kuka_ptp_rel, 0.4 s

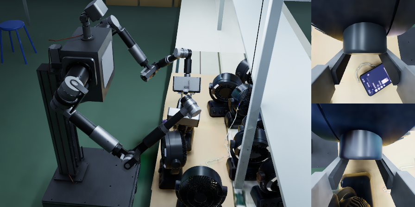R joints 145 -77 -109 -81 60 119 -48, 493 -173 187, -4 44 -90, 100 -5 -7, 36. L joints -126 -94 131 -99 -43 101 36, 508 43 181, 1 -52 -86, -99 8 -6, 36. Camera 501 -1561 1284, -8 82 -56, 99 10 0

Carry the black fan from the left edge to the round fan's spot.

R: PTP_REL {A1 -1.02, A2 -0.51, A3 0.90, A4 0.03, A5 -1.41, A6 0.04, A7 -1.10}
R: GRIP(0.0)
L: PTP_REL {A1 0.08, A2 1.08, A3 1.07, A4 0.19, A5 -0.61, A6 -1.49, A7 -0.18}
L: GRIP(0.0)
